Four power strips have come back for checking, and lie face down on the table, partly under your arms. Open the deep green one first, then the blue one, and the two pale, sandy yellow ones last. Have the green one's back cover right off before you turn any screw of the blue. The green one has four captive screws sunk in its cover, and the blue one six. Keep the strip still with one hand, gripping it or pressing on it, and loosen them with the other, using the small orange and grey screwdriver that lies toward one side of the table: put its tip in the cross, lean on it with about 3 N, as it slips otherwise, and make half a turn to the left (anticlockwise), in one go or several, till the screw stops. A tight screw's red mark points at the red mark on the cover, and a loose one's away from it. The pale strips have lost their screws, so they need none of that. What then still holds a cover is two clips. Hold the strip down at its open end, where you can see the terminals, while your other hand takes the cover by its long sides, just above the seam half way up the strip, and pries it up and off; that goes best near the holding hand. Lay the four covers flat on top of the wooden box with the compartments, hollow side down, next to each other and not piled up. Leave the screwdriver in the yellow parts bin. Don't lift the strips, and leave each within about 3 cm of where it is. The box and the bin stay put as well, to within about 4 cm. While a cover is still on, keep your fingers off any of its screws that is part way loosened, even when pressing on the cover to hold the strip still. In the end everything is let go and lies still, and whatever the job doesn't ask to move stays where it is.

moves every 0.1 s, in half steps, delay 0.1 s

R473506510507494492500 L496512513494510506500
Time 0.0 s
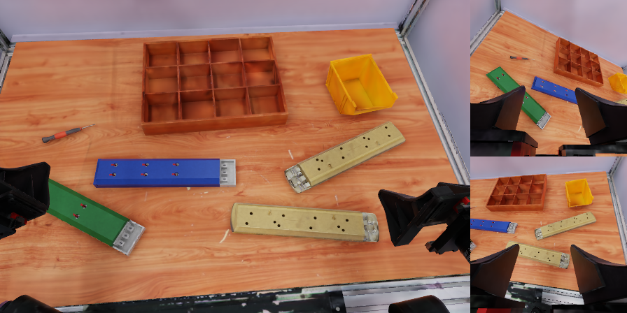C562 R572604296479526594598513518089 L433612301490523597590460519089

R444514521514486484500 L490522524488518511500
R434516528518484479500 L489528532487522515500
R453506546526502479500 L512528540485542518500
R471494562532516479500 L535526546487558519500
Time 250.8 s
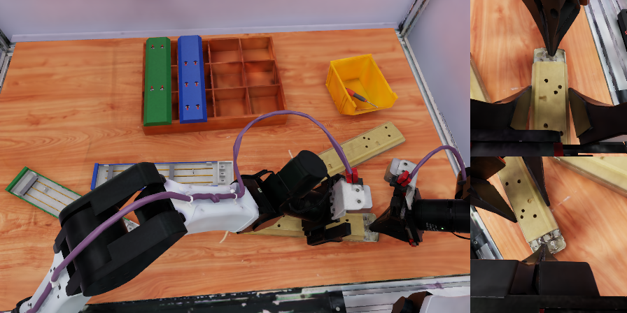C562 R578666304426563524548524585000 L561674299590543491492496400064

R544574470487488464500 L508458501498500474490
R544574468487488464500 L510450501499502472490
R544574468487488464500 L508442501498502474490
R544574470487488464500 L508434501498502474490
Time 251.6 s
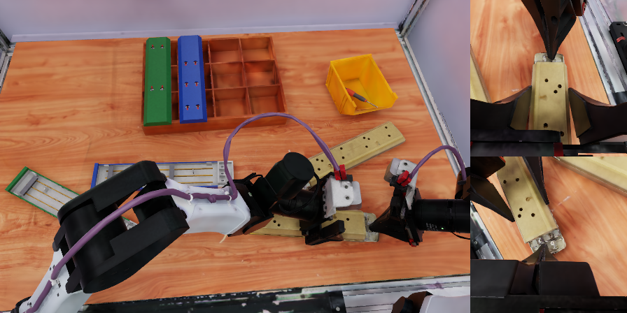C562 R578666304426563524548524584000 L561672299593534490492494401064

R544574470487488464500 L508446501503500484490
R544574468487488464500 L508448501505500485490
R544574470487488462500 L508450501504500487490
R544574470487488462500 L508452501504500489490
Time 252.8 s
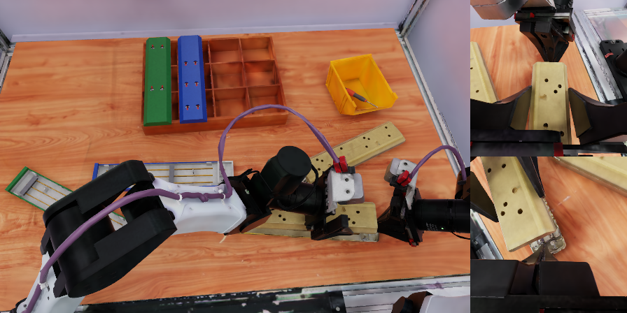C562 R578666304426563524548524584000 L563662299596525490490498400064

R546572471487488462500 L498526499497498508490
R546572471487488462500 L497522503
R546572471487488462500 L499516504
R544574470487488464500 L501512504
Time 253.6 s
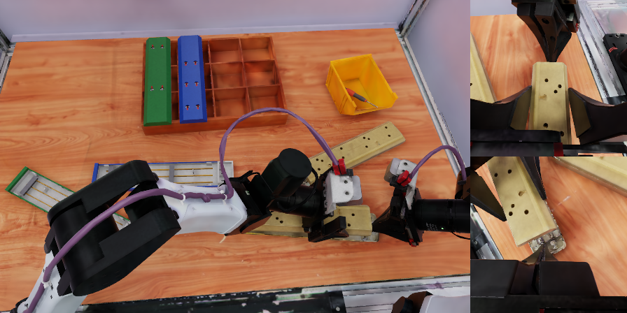C562 R578666304426563524548524584000 L562666299595529491492495400064

R544574470487488464500 L502494501
R532546479492490474500 L502494501
R519520487499494485500 L502494501
R511506491501496492500 L502494501
R505478491501496496500 L502494501
R499450496503498499500 L502494501
R496434499504500501500 L502496501
R512404496 L500454500502500507490
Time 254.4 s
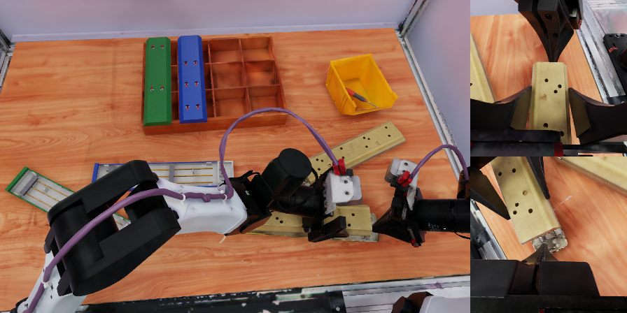C562 R578661304428565525548521585000 L562666299595529491492495400064

R525388487 L500412500505500516490
R523404489494512506500 L494384511507496517490
R509432492488520504500 L487360519508492513490
R492462491484524505500 L480370521509488509490
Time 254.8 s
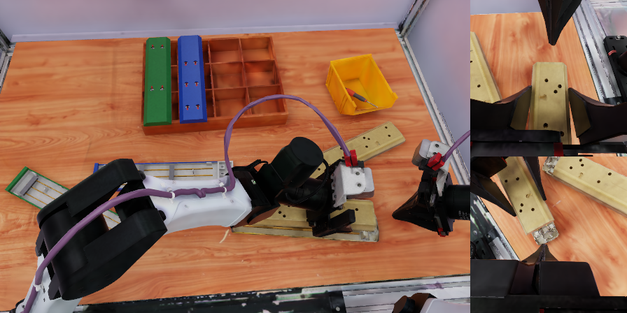C562 R583648305430564530553520582000 L563652302594534494494498400064

R487480502482532503500 L463426540504478512490
R487490515483538501500 L449472559500470513490
R486498523485538499500 L444498566498466512490
R487508527486540497500 L437500582497460508490
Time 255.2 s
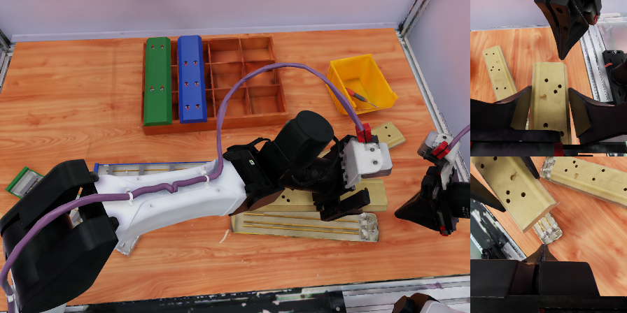C562 R582645306434566535563525573000 L561646307593537503503500400064

R490514530484542497500 L434496585499456504490
R493514534487540496500 L439488576498460499490
R496512537489544496500 L442480580501458498490
R497510539489546494500 L445474583502458494490
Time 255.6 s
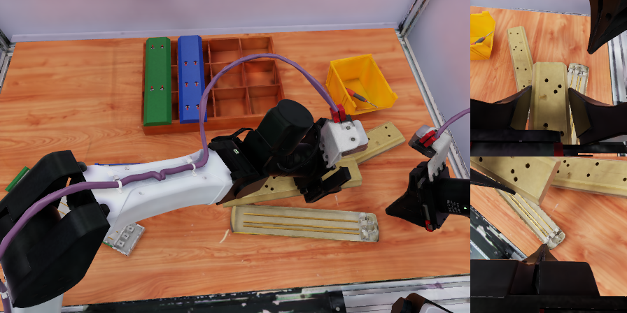C562 R579647308442571540576530557000 L552649320588542522524499403064

R498510537491544495500 L448472580503460492490
R497508541492544493540 L445472583503458492490
R498508544492546493540 L442472584503456492490
R499508542494544494540 L446472579504458493490
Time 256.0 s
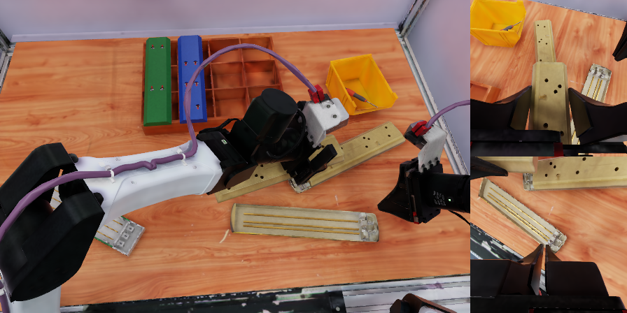C562 R578648311450575544585532543037 L547649330584542536539500408064

R500508544494546492540 L444474580504458493490
R502508545494548492540 L442476584504456493490
R502506545496544492528 L444478578503458492490
R501504547496546492506 L442480584503456492490
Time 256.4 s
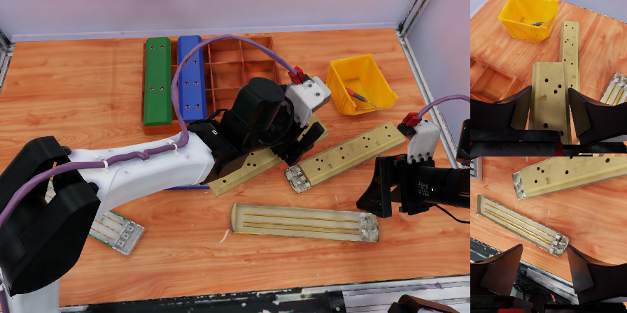C562 R576649313460579546592532525080 L540649342575541551556501417064

R501506547497548491500 L443480589504456495490
R499506546497544491500 L451482585504458495490
R500506551497546491500 L451484591504456495490
R501504553499548491500 L448494592502456494490
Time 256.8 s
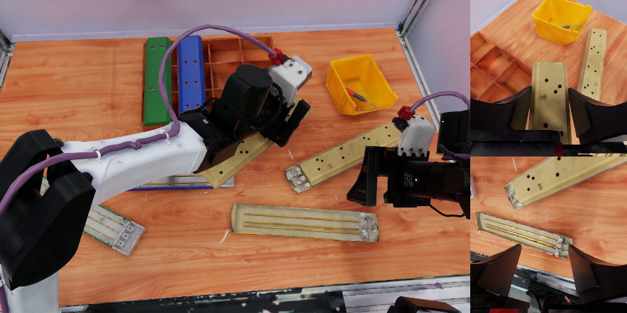C562 R575652315472585546595529504082 L533646354564538566572501430064

R502498556501546492500 L449504584499458496490
R501490559503546491500 L443506589499456497490
R501484566505548491500 L442504590499454497490
R500484563508546490500 L447500583501458498490
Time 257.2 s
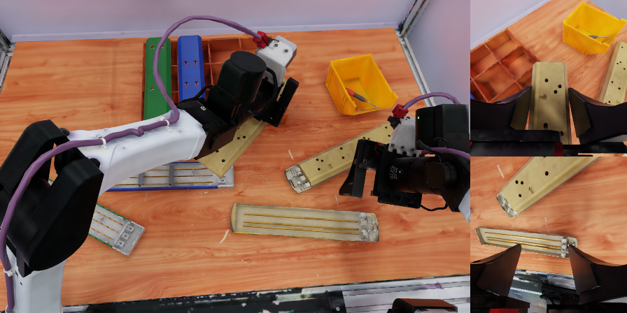C562 R574654318483589543595525485082 L528646367551537577583501445064

R500486563506546489500 L440504583498456499490
R501488561506548489500 L437510582498454499490
R499488561505546491500 L440510579498456499490
R499490554503546491500 L437512580498454499490
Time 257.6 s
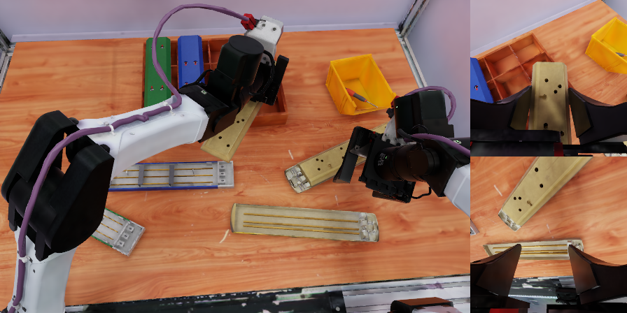C562 R572654321493590542593522469082 L523646378538536585591501459064

R498492550501548490500 L435512582496454501490
R499494546499544489500 L437510576496456501490
R498496544497546489500 L432512576496454501490
R499496542497548489500 L428516577496454501490
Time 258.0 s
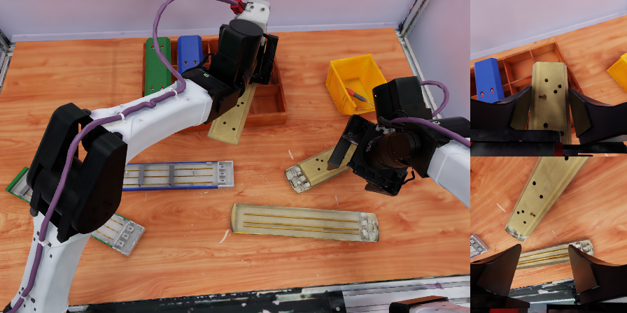C562 R571654325503592538586517452082 L517646390522535591597500476064

R499496540497544489500 L432516570496456501490
R499496540497546489500 L432526570495456503490
R500498538496548488500 L430536571495456503490
R499498535497544489500 L437536563495460503490
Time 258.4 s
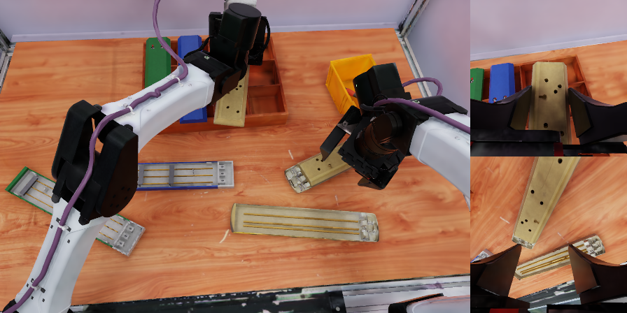C562 R569654329513594530574511434082 L510647405504534594600499496064

R497500535496548488500 L444562547492468504490
R495502534494550485500 L454582531490478505490
R498500531496542486500 L467570516492484506490
R495514528494544485500 L477560507495490503490
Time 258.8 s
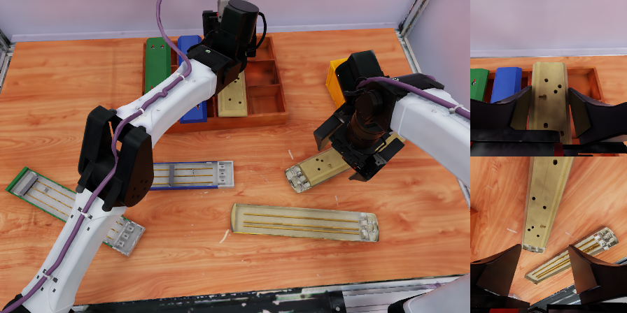C562 R566655332519595523562506422082 L506656410496536593600500505064

R494524523492546485500 L480542502497492501490
R497520522494538485500 L482520503501492498490
R497526516500526487500 L484512503503492499490
R503524505504516489500 L484508505503492499490
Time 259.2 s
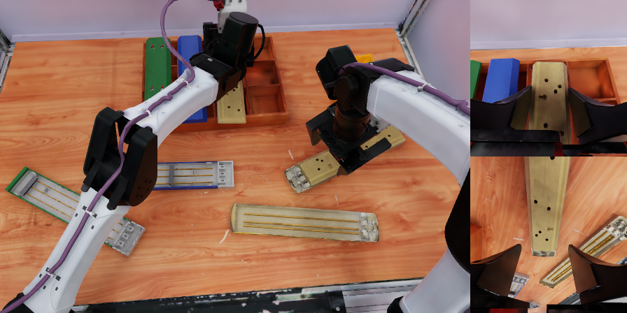C562 R563658334525596514547500412082 L506660410495538593600501505064

R504524506506510489500 L484510505503492499490
R505530504504506489500 L482514503500492500490
R505532504504504489500 L482518503500492500490
R504532508506504489500 L483520501500492500490
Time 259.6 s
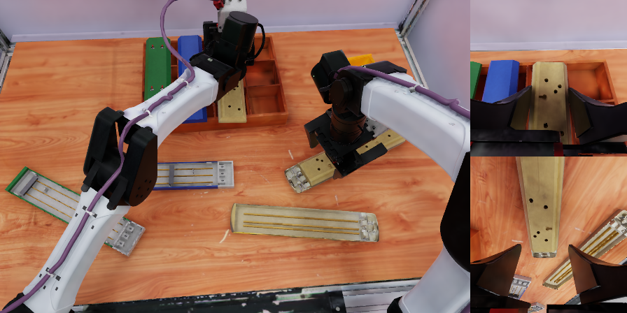C562 R563661332526596512545499410082 L506660410495537593600501505064

R503532509506504489500 L482520503500492500490
R504526512506502489500 L481522500500492500490
R506522513506502489500 L483522501500492500490
R508516513508500490500 L483526501499492502490
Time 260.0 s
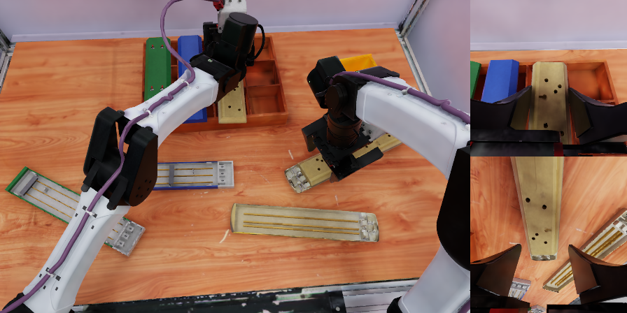C562 R562663332526596511544499410082 L506661410495537593600501505064

R509512511508500490500 L482518503500492500490
R509512511506500489500 L482516503500492500490
R509510511506500489500 L483516501500494500490
R508508509506500489500 L483518501500494500490
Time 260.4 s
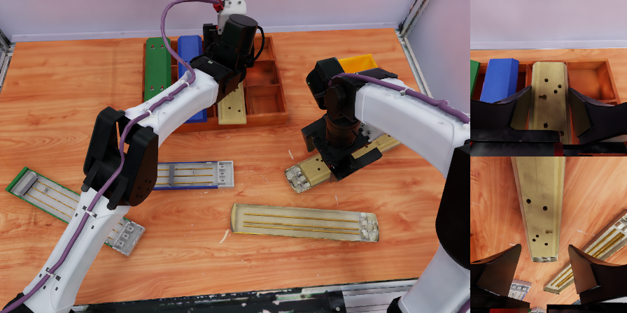C562 R563664333528595513544499410082 L506662410495537593600500505064

R506508506504502493500 L483518501499494502490
R505504504 L484510503500494500490
R503502503 L486504504500494500490
L486504504
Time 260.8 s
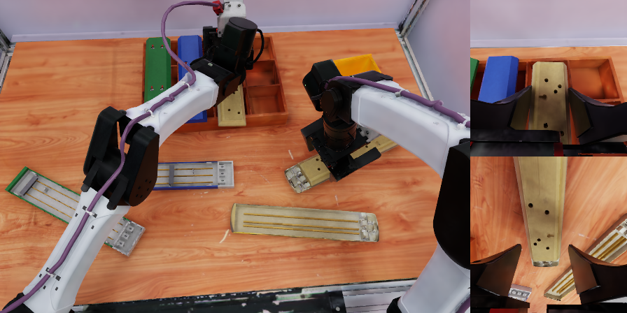C562 R563664333531594514543500410082 L505663410494537593600501506064

L489504501
L496504501
L501506498
L503502497
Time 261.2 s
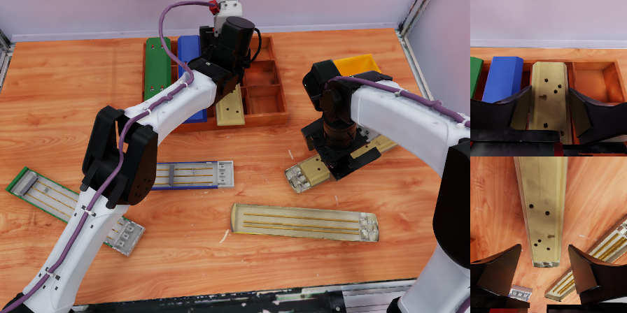C562 R563664334531594514543500410082 L503663411492537593600501509064

L503502497
L503502497
L503502497
L503504497
L503502497
L503502499
L503502499
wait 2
L503504499
L501508498
L500508500500500500515
L500508500500500500515
L502504501500500500515
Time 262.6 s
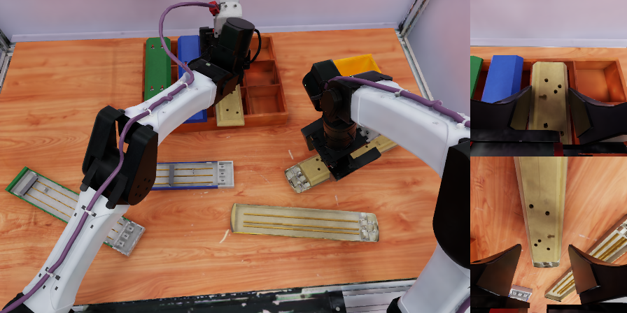C562 R563664334531594514543500410082 L503664410492537592600501509076

hold
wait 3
L499476502
L499452502
L501414492
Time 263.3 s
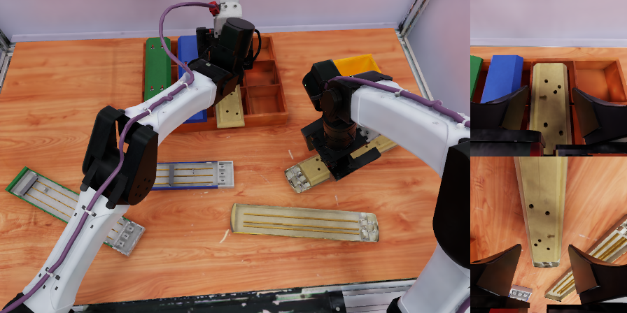C562 R563664334530594514543500410082 L503661411492537593600501509078

L503386480
L509392454501512503500
L516382434503524503500
L530388423509538503500
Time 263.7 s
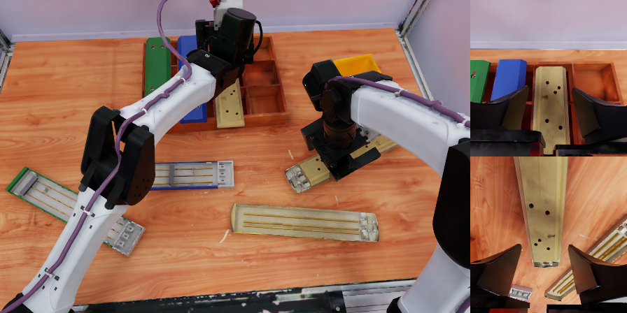C562 R563664333530594514543500410082 L502657404493542591600505505078

L547392436519552500500
L554418444523560499500
L553450448520562503500
L554462446520564503500
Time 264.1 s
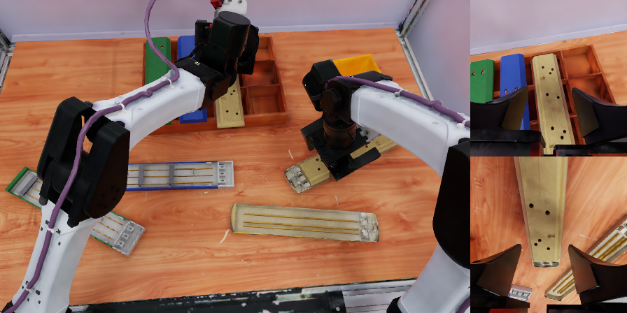C562 R563664333530594514543500410082 L505653395510539592599507486078

L558454446522566503500
L559440444525568500500
L561428442526568498500
L562428441526570498460
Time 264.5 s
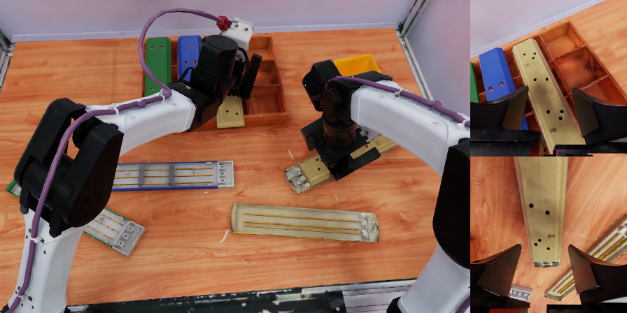C562 R563664333530594514543500410082 L509658386533539586591510460078

L560434440525570500460
L557442437525570500460
L554450432523568501460
L553454429523570501465
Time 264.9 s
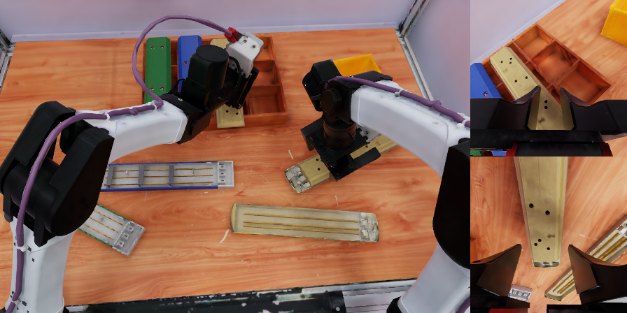C562 R563664333530594514543500410082 L515658377556536575576514436018

L551452429523570501482
L549450428523570501500
L548452425523570501500
L544456424523568501500
